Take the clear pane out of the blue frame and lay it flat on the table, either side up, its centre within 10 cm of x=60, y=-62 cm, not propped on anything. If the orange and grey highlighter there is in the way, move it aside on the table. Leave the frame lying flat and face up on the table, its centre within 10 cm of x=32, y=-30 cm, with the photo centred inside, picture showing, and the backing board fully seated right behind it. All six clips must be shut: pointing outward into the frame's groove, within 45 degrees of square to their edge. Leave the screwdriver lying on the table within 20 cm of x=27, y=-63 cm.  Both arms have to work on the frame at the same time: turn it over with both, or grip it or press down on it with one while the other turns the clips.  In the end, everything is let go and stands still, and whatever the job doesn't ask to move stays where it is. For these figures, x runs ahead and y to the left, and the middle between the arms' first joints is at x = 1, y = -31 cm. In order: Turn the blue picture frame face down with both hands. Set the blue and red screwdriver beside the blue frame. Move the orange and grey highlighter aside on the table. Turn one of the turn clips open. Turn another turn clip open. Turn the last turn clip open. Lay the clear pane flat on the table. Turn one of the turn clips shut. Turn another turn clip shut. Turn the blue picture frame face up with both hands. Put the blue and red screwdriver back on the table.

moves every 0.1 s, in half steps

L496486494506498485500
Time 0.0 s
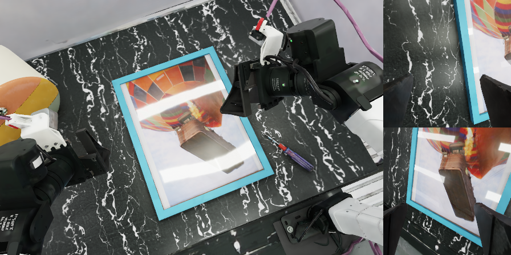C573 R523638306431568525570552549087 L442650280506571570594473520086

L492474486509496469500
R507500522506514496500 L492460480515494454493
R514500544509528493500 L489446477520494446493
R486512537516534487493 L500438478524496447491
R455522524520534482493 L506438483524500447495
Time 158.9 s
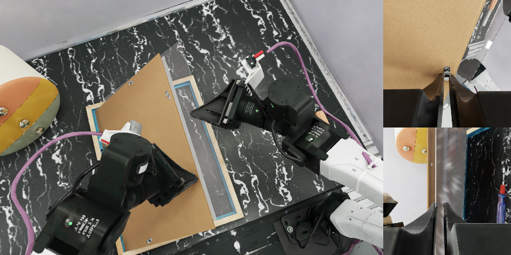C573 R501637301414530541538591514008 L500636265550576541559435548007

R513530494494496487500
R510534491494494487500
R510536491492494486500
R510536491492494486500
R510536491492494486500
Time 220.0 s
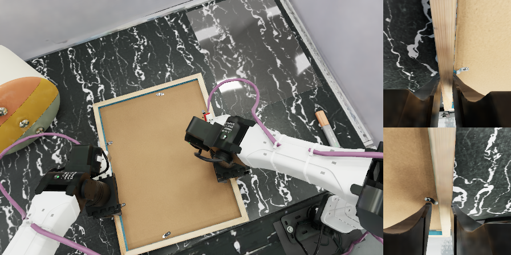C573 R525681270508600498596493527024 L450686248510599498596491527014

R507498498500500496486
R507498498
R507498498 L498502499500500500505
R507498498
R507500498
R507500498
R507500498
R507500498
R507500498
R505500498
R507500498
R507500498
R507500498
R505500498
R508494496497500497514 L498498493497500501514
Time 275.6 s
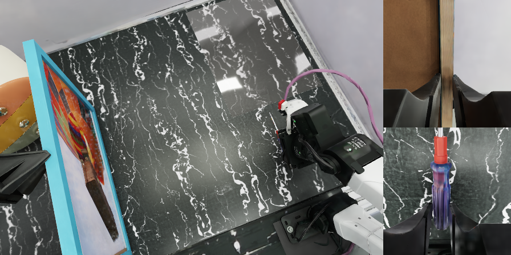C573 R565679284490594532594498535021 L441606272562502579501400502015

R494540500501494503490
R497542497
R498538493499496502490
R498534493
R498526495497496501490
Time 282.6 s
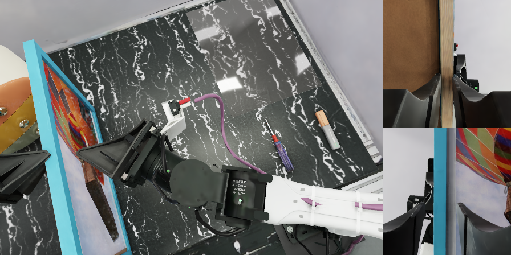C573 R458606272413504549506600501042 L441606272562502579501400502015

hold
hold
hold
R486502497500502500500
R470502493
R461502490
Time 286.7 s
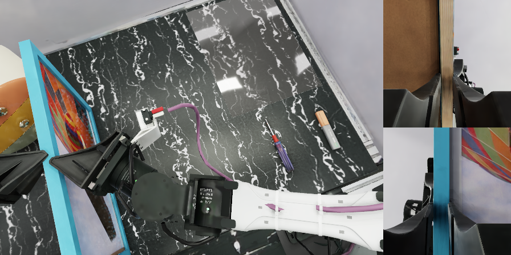C573 R446606269414503551504600501020 L440606272561502580502400502015

R500504496501496498481 L504500500
R500504496501496498481 L504500500
R500504496501496498481 L504500500
R500504496 L504500500
R500504496 L504500500
R500504496 L504500500
R500504496 L504500500
R500504496 L504500500
R500500496500496494490 L505494498496502499490
R501498496499496491490 L505488498495502496490
R501484496498496493490 L502480501497500497490
R502470494501496496490 L499472504498498499490
R508466495503494499490 L503470510500494500490
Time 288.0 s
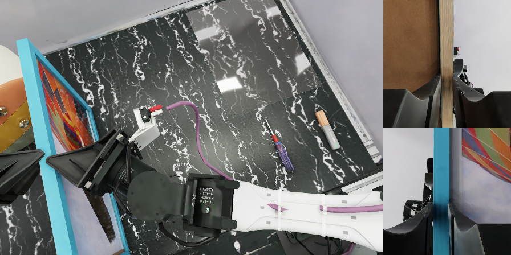C573 R446604269414504551505600500020 L440604272560502580501400503015

R515464495502492501490 L504472517502490501490
R530478499502492501490 L518482526500488500490
R546484502501490498490 L530486535500484500490
R566490506501488498490 L548486543502482501490
R580496504503486499490 L559490548502480501490
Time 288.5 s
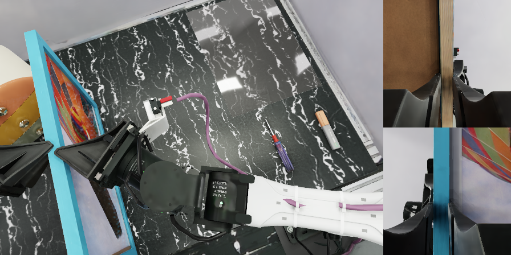C573 R452601272414505551505600499020 L446601275560503580501400503015

R588502503503484497490 L569490549504478500490
R591508502502482494490 L570492552504478500490
R569512494502482494490 L545496545504476500490
R566518490503480493490 L545496545506478500490
R567524491501478492490 L549498546506478500490
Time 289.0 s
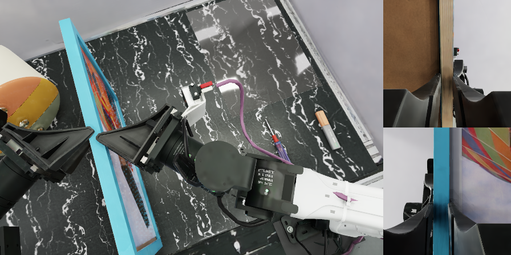C573 R467600277414505551505600499020 L461600280559503581501400503015

R568526489501478492490 L550498544506480500490
R574528489502478490490 L557496547507480498490
R576532490502478490490 L560496550507482498490
R576534490502476490490 L561496553507484498490
R579532489502476490490 L566494552509486499490
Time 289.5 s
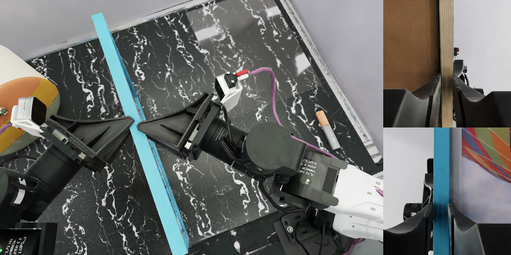C573 R482602282413506548506600498020 L476602285557504582500400505015

R578528486502474490490 L568490551509488499490
R574524485503474493490 L565484548511488500490
R578520484503474493490 L570482547511490500490
R578518484504474495490 L572482546511490500490
R573518482504476495490 L567482544511490500490
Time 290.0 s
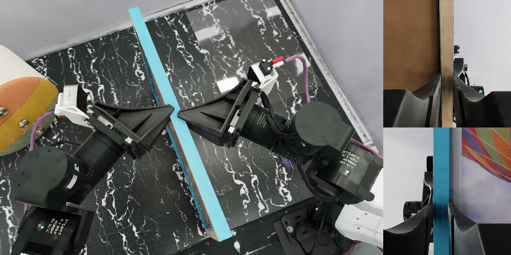C573 R498602288412508546507600496020 L492603290559505581500400506015

R573516487506478496490 L571482544513492500490
R574514489508480496490 L574482543511492500490
R562512489508480496490 L560482540511492500490
R564508494510486497490 L563478538513492499490
R561506497511488500490 L560476533513494499490
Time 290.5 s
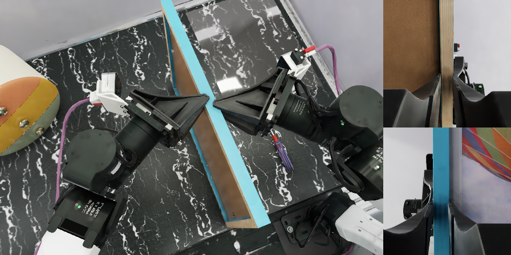C573 R511602292411508545506600496020 L506602295560505580500400506015

R549506495511490500490 L549476529513494499490
R546510498511494500490 L546482526513494499490
R538510501511498500490 L537484520514494497490
R538510506511500500490 L538486518514496497490
R535512509511502500490 L534490517514496497490
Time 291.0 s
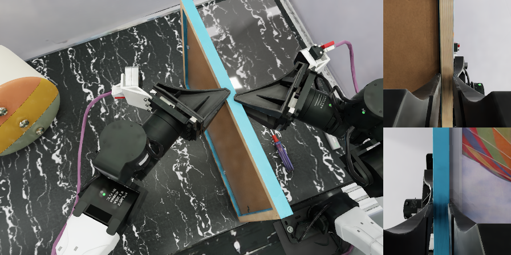C573 R520604295411507545506600496020 L514604298560505580500400506015

R530510511511506500490 L529490515514498497490
R524508509511506500490 L524488511513498499490
R518510504511506500490 L518492509513498499490
R514512503510506502490 L514496507511496498490
R512516502508506501490 L511502506511496500490
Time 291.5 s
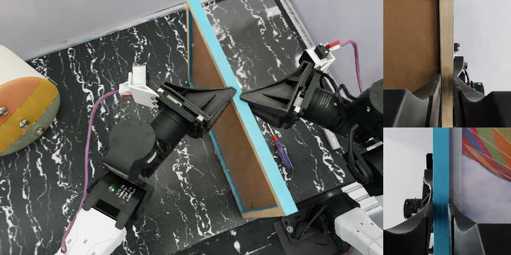C573 R522605296411506546506600498020 L516605299561504579500400505015

R511518504506506500490 L509506505509496499490
R509520504505504498490 L509512505507496498490
R509520504505504498490 L509510505507496498490
R509520504505504498490 L508510507507496498490
R509518504505504498490 L506508507505496498490
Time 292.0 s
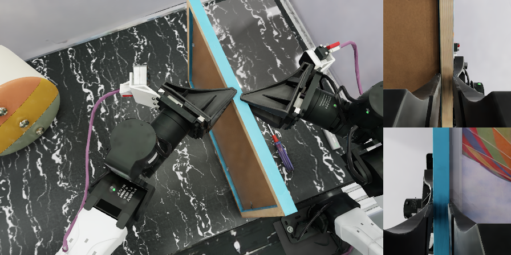C573 R522605296411506546505600498020 L516605299561504579501400504015

R509518504505504498490 L507508505505496498490
R509518504503504497490 L507508505505496498490
R509518504503504497490 L507508505505496498490
R507516503503504497490 L506506507504496500490
R505512504 L504504506
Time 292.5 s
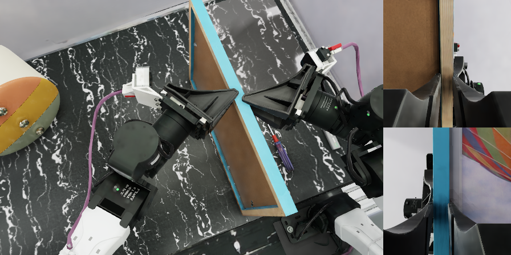C573 R523606296412505547505600500020 L517606299561502579501400502015

R502510505 L500502506
R500510504 L498500506
R500510504 L498500506
R500510504 L498500506501496498514
R500510504 L499500504501496498507
R500510504 L499500504501496498527
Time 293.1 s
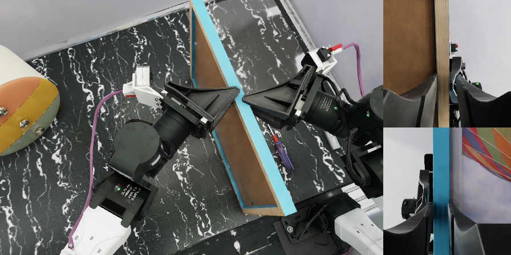C573 R523607296412505547506600502020 L517605299561501580500400501026

R500506504 L497506503500496500518
R501504503 L481506482499498502517
R499504502 L467520462494498504500
R499504502 L444522445492498505500
R499504502 L420514440492498505500
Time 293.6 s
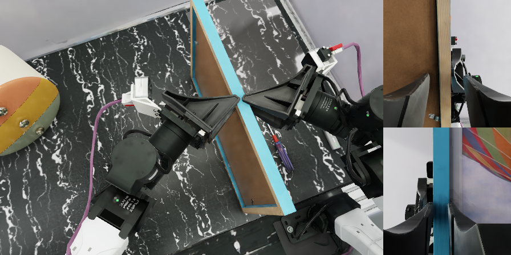C573 R523607296412505547506600502020 L517606294561498579499400499044

R499504502 L416502450494496504500
R503514510495508496490 L404510464492494504500
R506524517492514493490 L399528473489494507500
R512536526490518488490 L395540473486496508500
R512536524490518488490 L415538481485498507500
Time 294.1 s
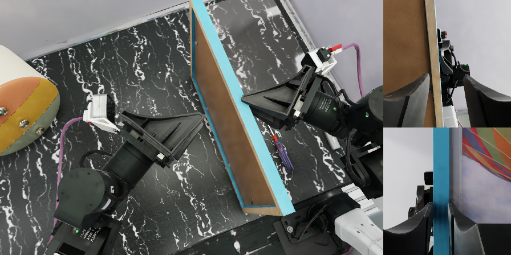C573 R523607296412505548507600502020 L500601285560493580497400494044

R504532523493518485490 L419536476485500507500
R495526519495520479490 L419540472483500506500
R489518517498520476490 L403550468480500508500
R493516519498520478490 L420546474480498508500
R490514520500520477490 L425542472481500506500
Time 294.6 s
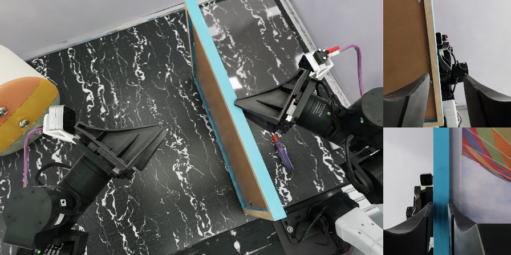C573 R520606294414509550512599504020 L486600280560492580497400492044

R486512520500520477490 L424546469479502505500
R478510519503522474490 L408554468477500504500
R487508523502522477490 L422550473477500504500
R485508522503522475490 L428546469478502502500
R480506518505520474490 L428546464478504500500
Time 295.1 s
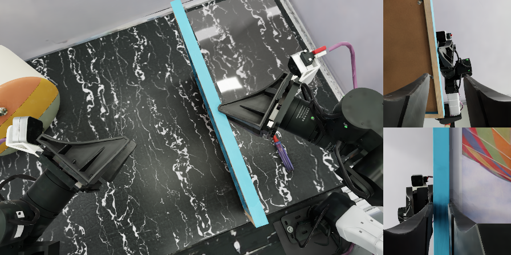C573 R513607292415516550523597507020 L473601275560492580499400491044

R471504515506520472490 L410548462477502500500
R481504516506520479490 L428546469477500500500
R477498511505516481490 L432542466477504498500
R469496503504512482490 L430544463477504498500
R453496493505508481490 L410544460478502496500
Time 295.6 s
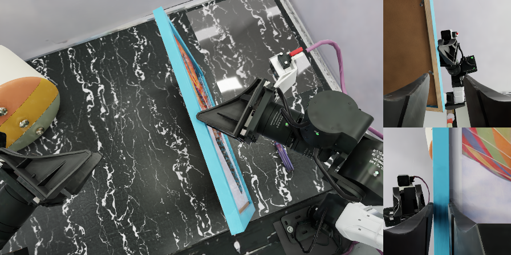C573 R503609289417526550535593511020 L458602271559494580501400492044

R467488498505508487490 L431542468478502496500
R472492500505508487490 L447544465475506499500
R478490502507510488490 L453546465473508503500
R465488497507510486490 L440548467472506507500
R457484495509508488490 L433542468473504509500
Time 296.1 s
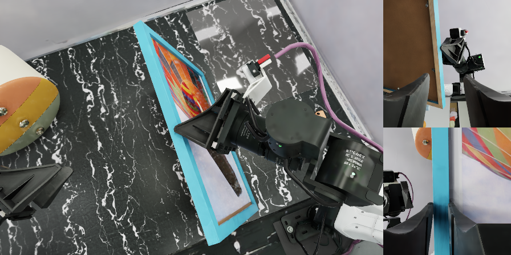C573 R494613284419535548546587515020 L447605266560501580506400496044

R464482499508508490490 L449544470474506507500
R473478505508510495490 L464548471473506505500
R478474507508512496490 L479550471471508504500
R479472509508512496490 L481548470471506502500
R479474511510512495490 L482544468473506503500
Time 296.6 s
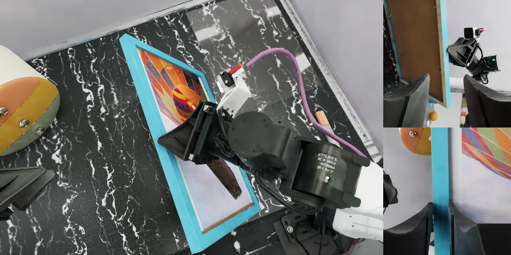C573 R487617280422542547555582518020 L440608265562513577518402502044

R479472516510514495490 L484546462473504503500
R477476515511514493490 L487542461473504505500
R474478514513516494490 L488542459472504507500
R475482516515518489490 L486542458469504510500
R478486519518520485490 L486544458468504511500
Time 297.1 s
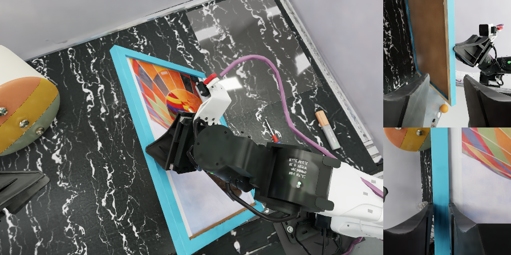C573 R482622278426548548563575521020 L437612264563523574527404507044

R468494518520518482490 L481550452461504518500
R456502514521516478490 L477556447459506525500
R466488517520514486490 L485544448463504518500
R462492516521512484490 L483548442461506519500
R462494516523512485490 L483550438458508521500
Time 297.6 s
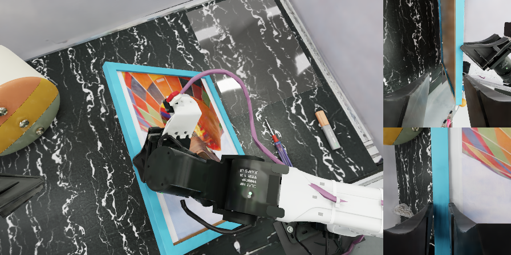C573 R474631274436558550576560525020 L432619262560543568545412516044

R469482520521512491490 L486538446462506516500
R464496516522512487490 L482542444461506519500
R465502515523510483490 L482544440458506521500
R471486521523512489490 L488534442462506516500
R468502518525510486490 L486536441460508517496
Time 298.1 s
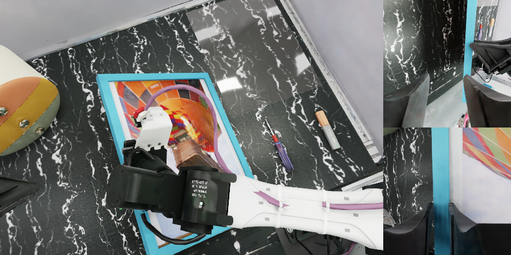C573 R466642272447565554584545529020 L426626259550563559563427525044

R470508517524508481490 L487540438458508521500
R475496521523510485490 L493534440462508516500
R471508519523510483490 L492536437459508519500
R475514516525508479490 L488538436458508521500
R478502519525508486490 L489532438460508517500
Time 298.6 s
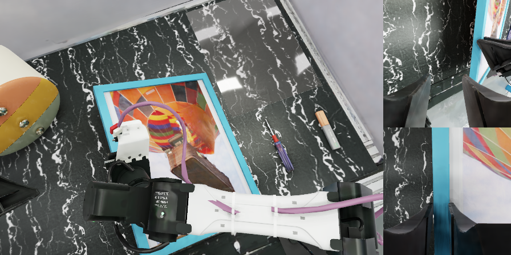C573 R460651269455569556589533532020 L421632257540577550575441530041

R476514519526508482490 L486536435458508521500
R477518517525506479490 L480540433455510524500
R471520519525506479490 L476546427450512530500
R473524520525506479490 L473550424449512534500
R482522519525506479490 L482538429456508522500
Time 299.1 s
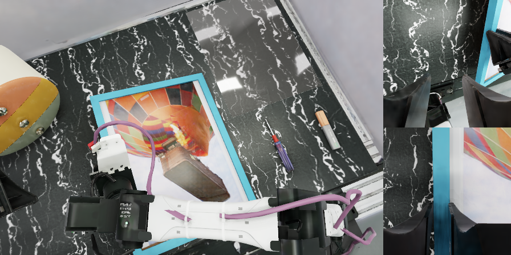C573 R453666267465572560593516534020 L416639254523591535588466532041

R487516519524504481490 L490528434464504510500
R488508521523504485490 L499518440470502500500
R490506520523504485490 L505516442472500494500
R492500522522504487490 L510514444473500492500
R492498522521504489490 L512514445476500491500
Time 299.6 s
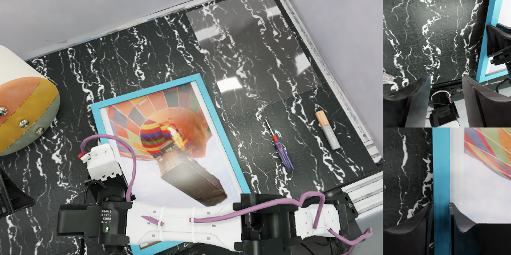C573 R450675266472573563593505536020 L414640253516594531591474532041

R493494523521504491490 L513512447476500489500
R493492523522504493490 L516508452479500488500
R493488523522504493490 L515502461483500489500
R493486523521504495490 L518500470486500491500
R493484525518504496490 L514498480492500493500
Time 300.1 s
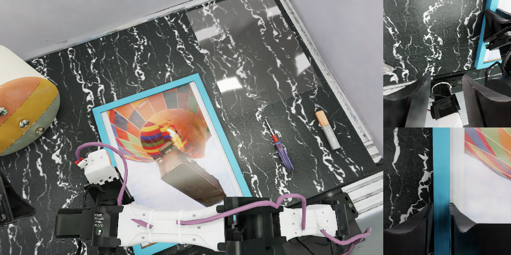C573 R449683266478573565593496536020 L415642248519595523590474534041

R493480525520504497490 L511498487495500496500
R493478525520504499490 L507498494
R495484524518504496490 L503498499
R497488525518504496490
R495492524518504496490
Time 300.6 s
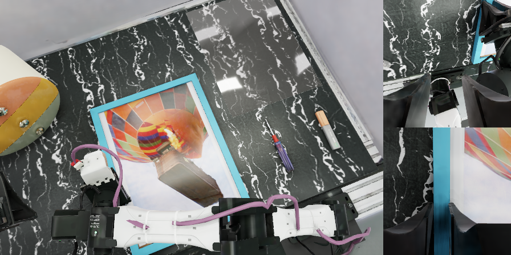C573 R447683265478572565593495537020 L416642246521596521590473535041

R500492523518506496490
R504492525517506496490
R508494524517506496514
R512494524515506493513
R512492524515506495525
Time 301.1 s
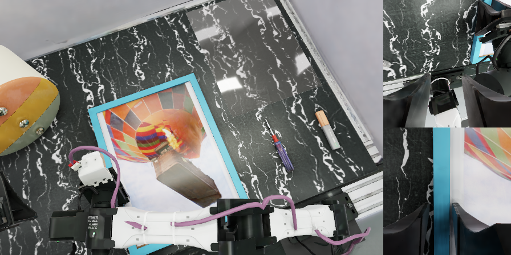C573 R446683265477571567593495537032 L416642246521596521590473535041

R511490523515506495515
R511490523515506495510
R511490523515506495500
R511490523515506495500
R511490523515506495500
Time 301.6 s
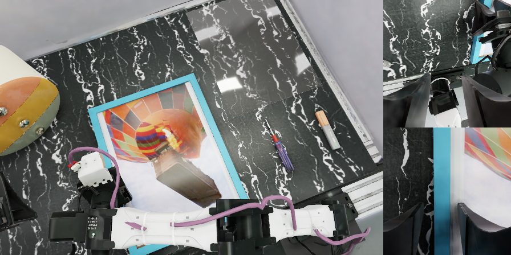C573 R446683266478571567593494537044 L416642246521596521590473535041

R512490524512506496500
R511490521512504496500
R508490518510504497500
R505492515507502498500
R503494510
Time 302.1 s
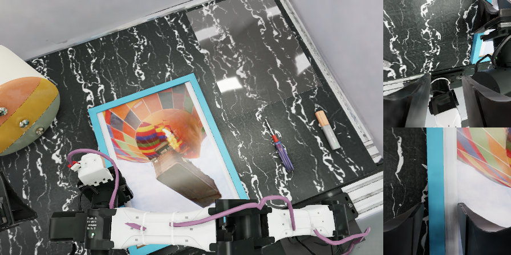C573 R447682268480567571593491535044 L416642246521596521590473535041

R500496504
hold
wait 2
R500486500
R501472498
R521452506
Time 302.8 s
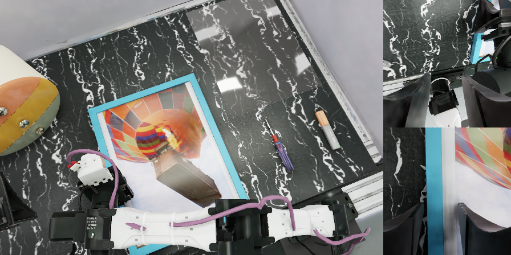C573 R447682268481567572593490535044 L416641246521596521590473535041

R539432515
R539436515
R549420523497500507500
R551416530496502509500
R553432530496502509500
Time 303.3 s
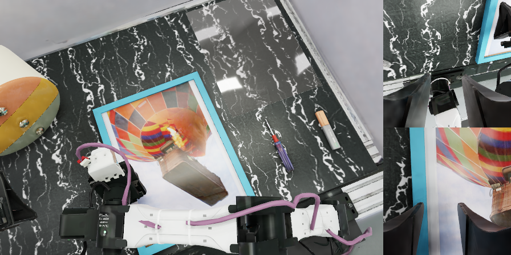C573 R458674270483567572592485535044 L416641246521596521590473535041

R555436529494502511500 L498500506502498501500
R557444525491500512500 L496500511504494501500
R566450525489500511500 L492500516506494502500
R568450523487498512500 L495506524507492503500
R568450523484498513500 L501512532507490503500
